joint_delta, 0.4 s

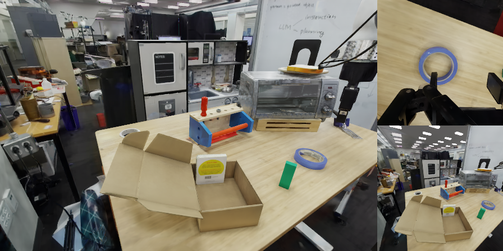R joints 6 -15 -13 -143 1 124 -25, 416 -36 195, -8 8 -99, -28 96 10, 64. Camera 235 644 422, 75 -48 -45, -53 -85 2

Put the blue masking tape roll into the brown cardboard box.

R518583527466496651541489
